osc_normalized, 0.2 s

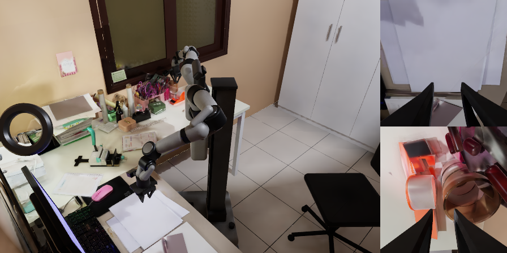R 162 -720 155, 0 0 -100, 55 -84 0, 28. L 294 447 140, 0 0 -100, -77 -64 0, 35. Base. Camera 127 1309 1111, -3 -82 -56, -100 4 0

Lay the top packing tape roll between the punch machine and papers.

[0.007, -0.003, -0.083, 0.003, 0.008, 0.001, 0.35, 0.000, 0.000, 0.000, 0.000, 0.000, 0.000, 0.20, 0.000, 0.000, 0.000]
